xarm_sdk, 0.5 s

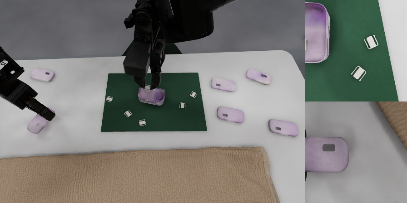R 470 -357 35, 0 0 -100, -51 -86 0, 46. L 393 -30 61, 13 -4 -99, -26 -97 0, 19. Camera 715 -23 559, -47 1 -88, 4 100 -1
right.set_servo_cartesian([470.5, -356.7, 35.1, -180.0, 0.1, -30.6])
right.set_gripper_position(417)
left.set_servo_cartesian([393.3, -29.6, 60.6, 179.8, -8.1, -14.9])
left.set_gripper_position(173)

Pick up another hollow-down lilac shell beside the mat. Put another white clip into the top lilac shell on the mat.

right.set_servo_cartesian([470.4, -356.8, 34.9, -180.0, 0.1, -30.6])
right.set_gripper_position(353)
left.set_servo_cartesian([397.8, -30.9, 51.2, 179.8, -8.0, -15.1])
left.set_gripper_position(129)
